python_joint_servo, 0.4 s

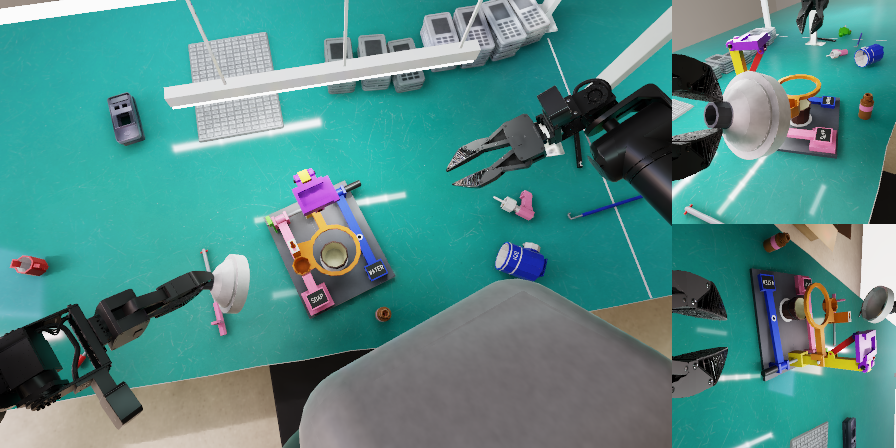R joints -35 -59 45 -75 -32 -14 81, 414 -246 151, -9 82 -56, 99 11 0, 27. L joints 42 56 38 -115 -38 -61 -27, 296 255 205, 34 -71 -62, -20 59 -79, 26. Camera 168 51 861, 27 -6 -96, -21 -98 0
right.servo_j([-0.606, -1.025, 0.780, -1.303, -0.554, -0.238, 1.406])
right.gripper.move(0.027)
left.servo_j([0.735, 0.982, 0.659, -2.015, -0.656, -1.072, -0.479])
left.gripper.move(0.026)

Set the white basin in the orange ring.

left.servo_j([0.716, 0.843, 0.522, -1.984, -0.626, -1.038, -0.393])
left.gripper.move(0.000)
